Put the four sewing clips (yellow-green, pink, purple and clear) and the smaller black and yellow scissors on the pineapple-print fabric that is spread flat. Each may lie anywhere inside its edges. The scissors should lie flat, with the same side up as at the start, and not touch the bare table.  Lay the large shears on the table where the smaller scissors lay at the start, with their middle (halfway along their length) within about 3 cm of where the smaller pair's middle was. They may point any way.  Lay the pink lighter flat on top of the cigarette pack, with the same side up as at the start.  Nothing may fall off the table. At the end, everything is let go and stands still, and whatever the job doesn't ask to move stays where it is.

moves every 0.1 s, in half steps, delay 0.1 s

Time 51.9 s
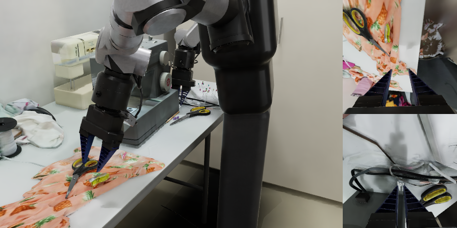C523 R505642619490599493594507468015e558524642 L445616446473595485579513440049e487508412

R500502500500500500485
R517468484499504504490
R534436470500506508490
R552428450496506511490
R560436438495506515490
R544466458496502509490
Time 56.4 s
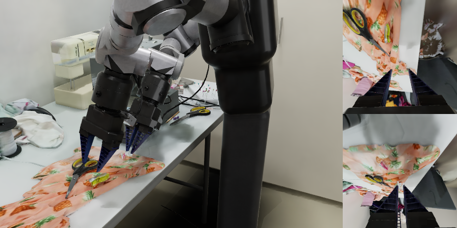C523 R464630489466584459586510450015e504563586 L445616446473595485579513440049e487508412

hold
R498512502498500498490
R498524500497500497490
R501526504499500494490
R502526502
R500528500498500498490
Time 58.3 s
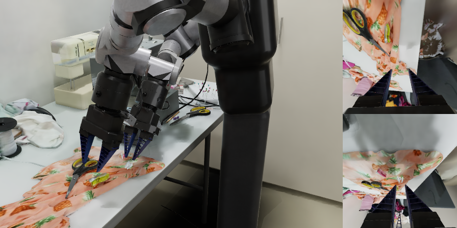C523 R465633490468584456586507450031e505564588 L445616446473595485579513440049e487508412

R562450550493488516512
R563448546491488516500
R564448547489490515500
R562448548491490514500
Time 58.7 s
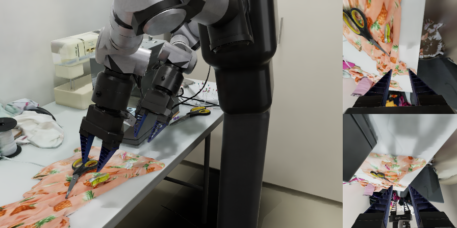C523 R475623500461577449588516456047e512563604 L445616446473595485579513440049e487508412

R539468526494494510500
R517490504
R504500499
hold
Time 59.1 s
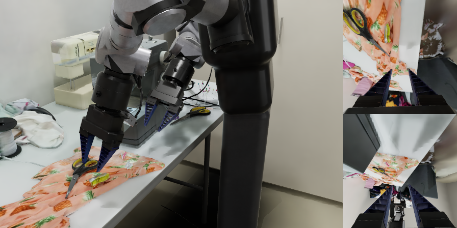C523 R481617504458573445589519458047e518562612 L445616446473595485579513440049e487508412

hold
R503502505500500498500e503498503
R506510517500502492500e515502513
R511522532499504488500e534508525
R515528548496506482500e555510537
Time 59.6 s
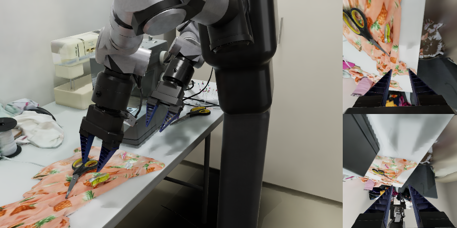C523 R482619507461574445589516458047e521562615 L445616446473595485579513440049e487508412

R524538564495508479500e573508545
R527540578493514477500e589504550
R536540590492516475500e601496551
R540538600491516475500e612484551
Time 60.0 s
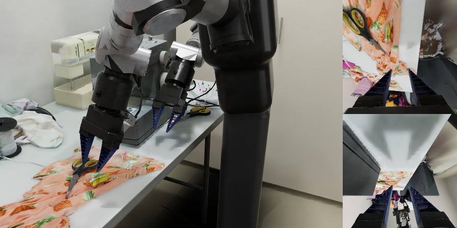C523 R488626520469577444588500452047e536563623 L445616446473595485579513440049e487508412

R544534607489520480500e617470548
R548530618492524481500e618456542
R554524623495522485500e612442535
R550518626500524490500e601428529
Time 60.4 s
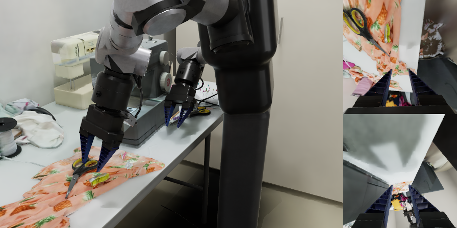C523 R498632542473577442580484442047e559556633 L445616446473595485579513440049e487508412

R551514628504524491500e585420522
R550506624507520494500e569414516
R545502621512518497500e554412511
R543500611514514497500e537416508
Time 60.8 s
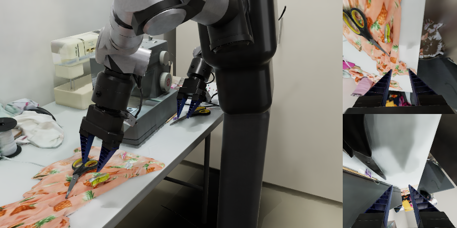C523 R509634567468580449570483430047e575540637 L445616446473595485579513440049e487508412

R537498596514510497500e522424505
R529496586514508499500e511434504
R523496569512506499500e504446501
R517498550510504500500e500462500
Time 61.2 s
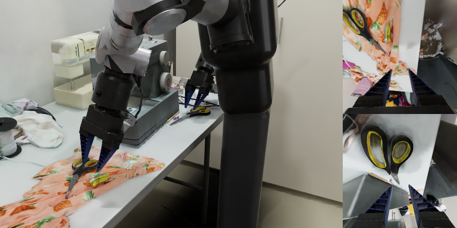C523 R515633586466584459565489424047e580525638 L445616446473595485579513440049e487508412

R508500529506502499500e498478500
R503500512e498492500
R499500504
hold
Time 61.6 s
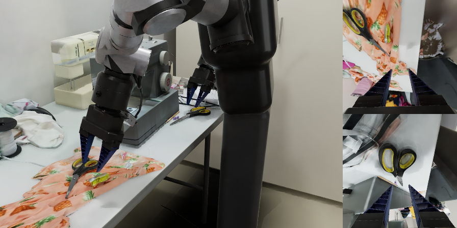C523 R517633591466586462563491423047e580521639 L445616446473595485579513440049e487508412

hold
hold
R501512506511504495500
R502524508523506491500
R498528502523506493500e551566479
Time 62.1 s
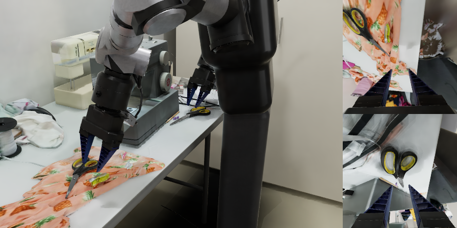C523 R518634591468588465563492423047e581522638 L445616446473595485579513440049e487508412

R493530508521508495500e546568476
R494514501508504500500
R497514497
R498520498
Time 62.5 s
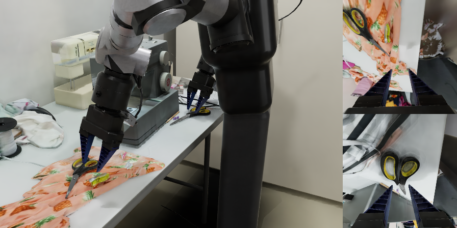C523 R518639592470592476560499420047e587532635 L445616446473595485579513440049e487508412

R500520500
R500514500
R500506500500500500460
R498502500500500500460
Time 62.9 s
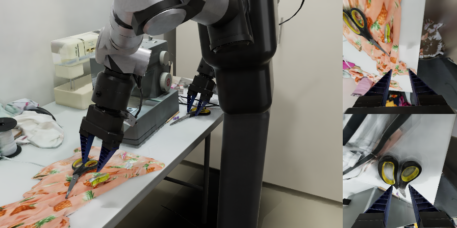C523 R518642592470592475560499420041e588535634 L445616446473595485579513440049e487508412

R498500500500500500464
R498500500500500500464
R498500500500500500464
R496478493
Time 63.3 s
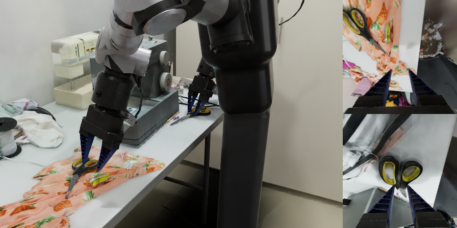C523 R518642592470592475560499420037e588535634 L445616446473595485579513440049e487508412

R493456485502498500490
R485450469502494500490
R480456457502492498490
R485474469
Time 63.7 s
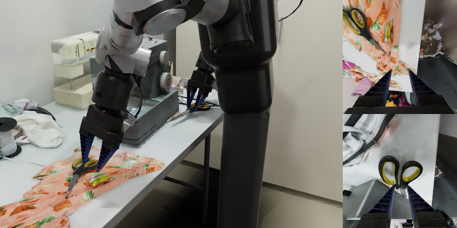C523 R516636589472593476562499421037e587533635 L445616446473595485579513440049e487508412

R489488486
hold
hold
hold
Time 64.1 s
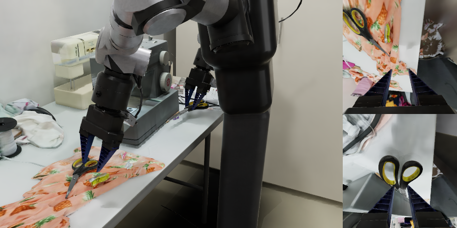C523 R515633586472593476563499423037e586534635 L445616446473595485579513440049e487508412

hold
R497498495e498502500
R492500483498500500490e492512502
R486504466494498501490e484526501
R478504447492496500490e474540502
R474506436492494500490e461550500
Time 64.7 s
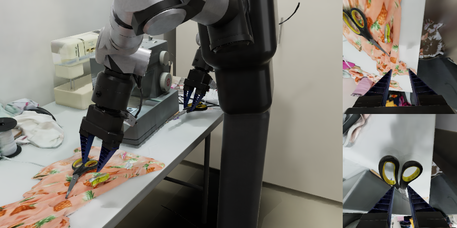C523 R513633581472592473564497423037e583538635 L445616446473595485579513440049e487508412

R470504427492490502490e449554501
R472502418494488499490e436554500
R473500416496484501490e424550498
R480498416498480502490e415542496
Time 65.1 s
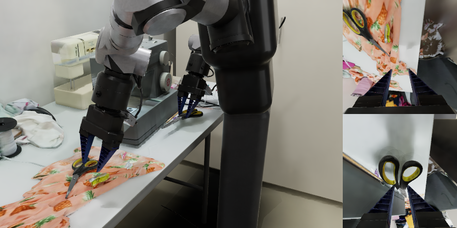C523 R507634565474591467568493427037e572548635 L445616446473595485579513440049e487508412

R487498423502478502490e412534493
R491496432504478501490e412526491
R494498446507478503490e418516489
R496500464509480502490e430508489
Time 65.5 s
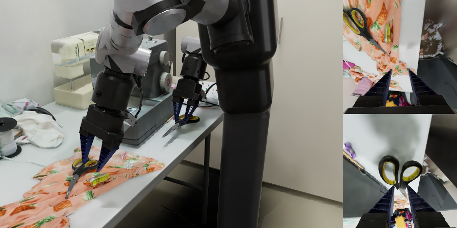C523 R504634551479591465578495438037e556555634 L445616446473595485579513440049e487508412

R499500476507486503490e447502491
R499500488505492503490e468500495
R501502496e487500497
hold
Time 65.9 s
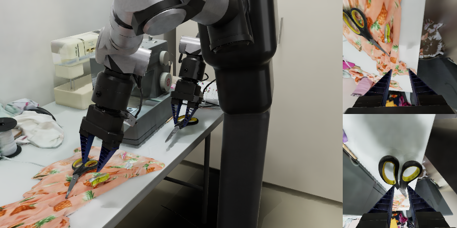C523 R504634546480592467583498445037e546555632 L445616446473595485579513440049e487508412

hold
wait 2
R500512500500504500490
R500522500500508500490
R506524499500508498490
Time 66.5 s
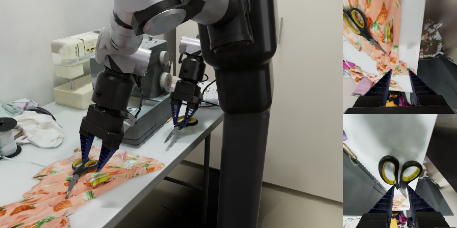C523 R504635546479592468583499444037e546556632 L445616446473595485579513440049e487508412

R504522499
R504522499
R502522502500502500490
R504518499
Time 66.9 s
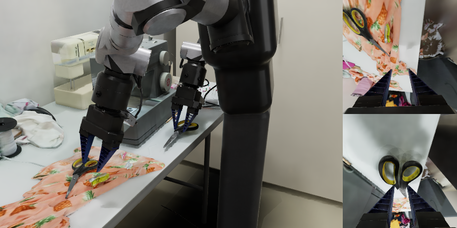C523 R504639546478592468581499441037e548559631 L445616446473595485579513440049e487508412

R504514499
R502508500500500498514
R502504502500500498512
R500500500500500500510
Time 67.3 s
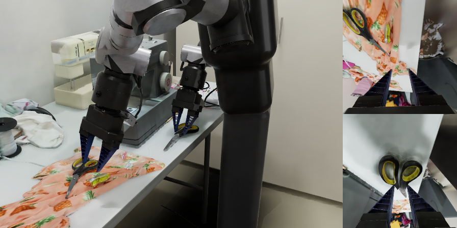C523 R504641546478592468581498441042e548560630 L445616446473595485579513440049e487508412

hold
hold
hold
R500484500
R500468500
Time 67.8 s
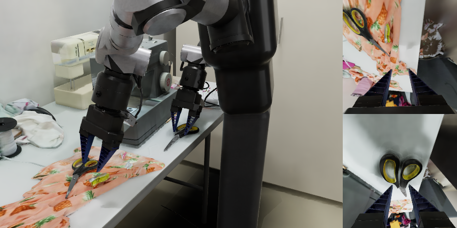C523 R504641546479592468581498441047e549559630 L445616446473595485579513440049e487508412

R500468502492502510473
R503478503486506519473
R513486505482508518484
R513484503480508519500
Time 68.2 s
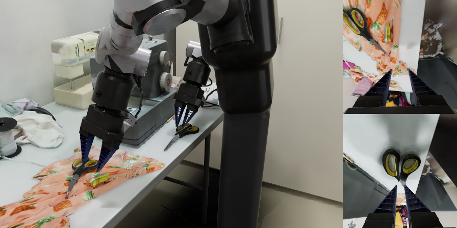C523 R504636546469587462579502439022e555556633 L445616446473595485579513440049e487508412

R510494506490504510500
R509502502
Re510504498
Re510504498
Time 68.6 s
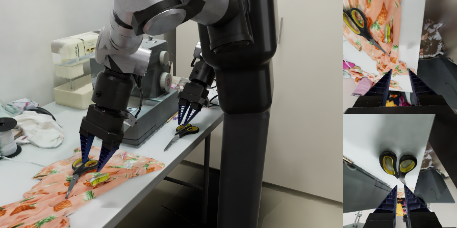C523 R505634546463582457578502437021e563554634 L445616446473595485579513440049e487508412

hold
hold
hold
hold
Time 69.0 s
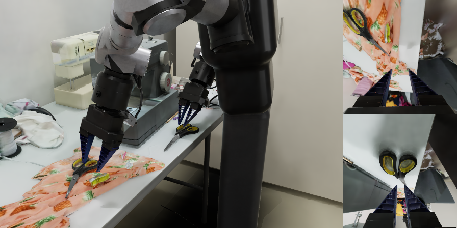C523 R505634546463582457578502437021e564554634 L445616446473595485579513440049e487508412

R494504548506510499500e518478508
R487508648520526498500e544428525
R490502717532532497500e554386533
R498492679530524497500e538402522
R501492578514510499500e516456507
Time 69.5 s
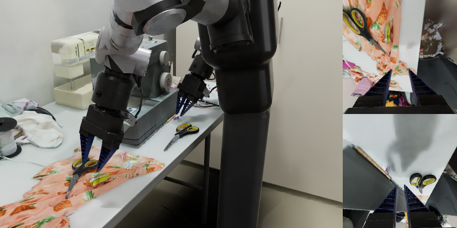C523 R504635576459588477567512426021e572540638 L445616446473595485579513440049e487508412

R503496512
R501498496
hold
hold
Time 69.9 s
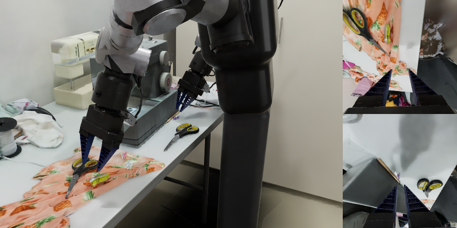C523 R504634582458589481565515425021e573536639 L445616446473595485579513440049e487508412

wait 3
R493508504510504498500
R486516509522506497500
R485508499513502501500
R489512498508502500500
R491522506512504499500e506550480
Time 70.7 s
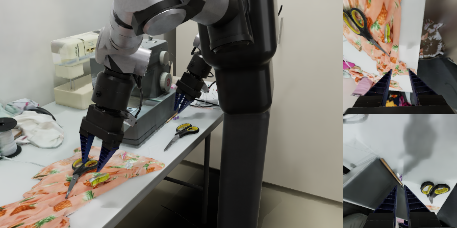C523 R502636583459591492563522425021e572543637 L445616446473595485579513440049e487508412

R494524501508502500500e512546479
R500524502
R501520504
R500516502
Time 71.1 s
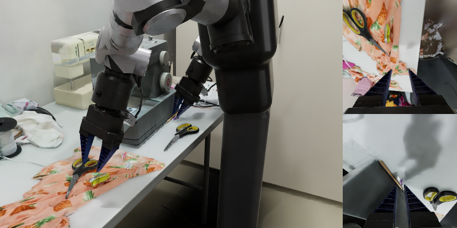C523 R500640583459591496562525426021e573550634 L445616446473595485579513440049e487508412

R502510502500500498492
R502506502500500498492e514512491
R500504502500500500482e516510490
R500504502500504500486
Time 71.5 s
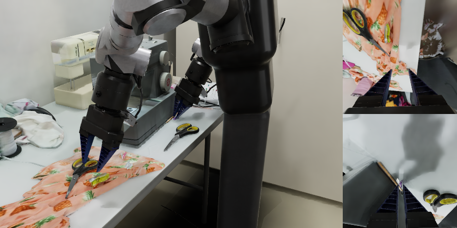C523 R500642583459591496563525426011e574552633 L445616446473595485579513440049e487508412

R501502504500502500492
R503502503500500500492
R502502502500500500492
R510478490502498489492
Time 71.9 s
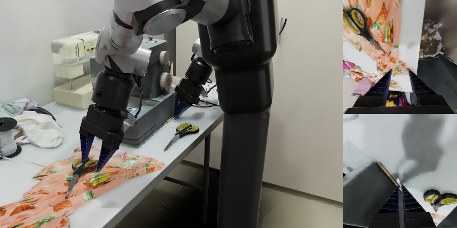C523 R500642583459591496562525425009e574552633 L445616446473595485579513440049e487508412

R518452478502496479492
R512444463499490476492
R512456461500488473492
R511462459500488471492
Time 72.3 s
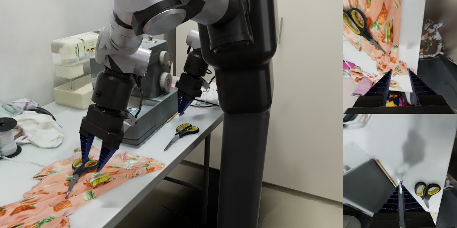C523 R506635579476597496568513427009e566552635 L445616446473595485579513440049e487508412

R513462456500488471492
R501476475501492485492e438498499
R490490494e473486506
hold
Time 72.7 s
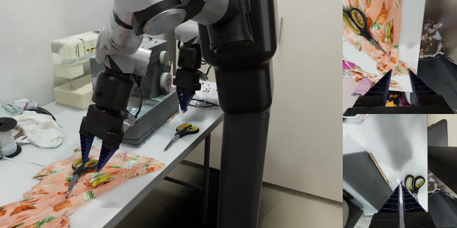C523 R508630573492600495573502432009e553554634 L445616446473595485579513440049e487508412

hold
hold
hold
hold
hold
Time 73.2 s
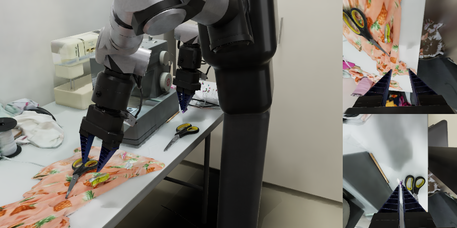C523 R508630573492600495573502432009e552554634 L445616446473595485579513440049e487508412

R492502492497502503492e499506496
R472510467493506506492e487522487
R449518435488508509492e465544471
R430522403483508514492e449560454
R420522376481508516492e437566436
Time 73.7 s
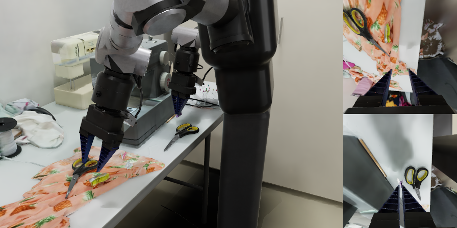C523 R500632563486598489570502429009e547560629 L445616446473595485579513440049e487508412

R418516350479506517492e425568418
R422506333477504517492e420560405
R435498324479500517492e422548396
R451488324482496518492e427536393
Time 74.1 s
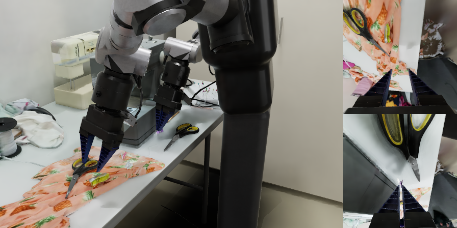C523 R484634532473593475566499425009e533572613 L445616446473595485579513440049e487508412

R467480333483494518492e438524397
R481476357487492515492e454514410
R491478392490494512492e466506430
R496486435493496508492e481502459
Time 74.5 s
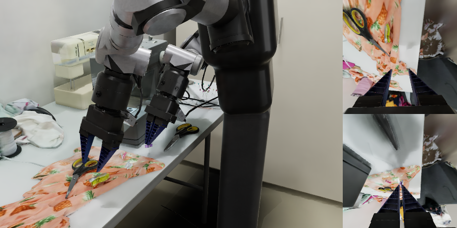C523 R477629500463585463569498428009e521577594 L445616446473595485579513440049e487508412

R501496475e493500485
R499500496
hold
hold
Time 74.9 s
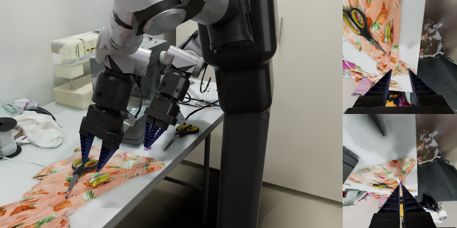C523 R477628494462584461570499429009e519577589 L445616446473595485579513440049e487508412

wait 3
R496512499
R491522498500500502492
R492528500503502503492
R498526498e490494500
R500524498e486488503
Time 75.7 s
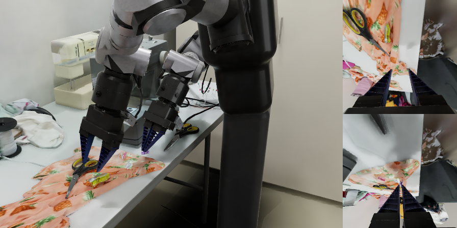C523 R475632494460583462570500428009e520578589 L445616446473595485579513440049e487508412

R495522503
R497518505
R499514504
R500512502
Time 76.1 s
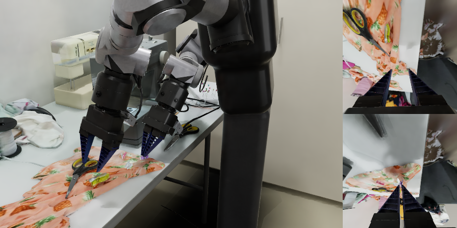C523 R474635494460583462570501428009e518577589 L445616446473595485579513440049e487508412

R502508502500500500514e493492504
R502504502500500502512e491492504
R498502502500498502509
hold
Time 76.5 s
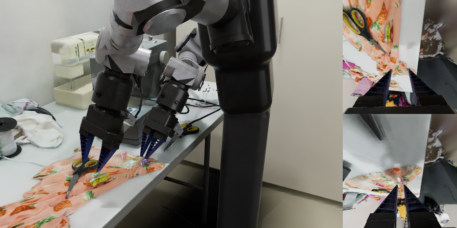C523 R475637494459583462570501428019e517576589 L445616446473595485579513440049e487508412

hold
hold
R500484502
R500468502
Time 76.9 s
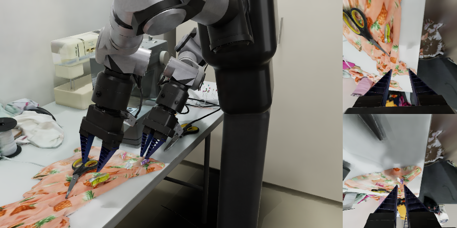C523 R475637494460583462570501428019e517575589 L445616446473595485579513440049e487508412

R502460500494498499530
R503464503491494498530
R501480504494496499518e490484521
R498490498
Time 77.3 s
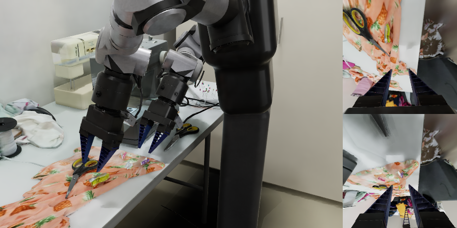C523 R475631495461582458571498430047e516573592 L445616446473595485579513440049e487508412

hold
hold
hold
R504498499e505504505
R509496504494500499500e526514515
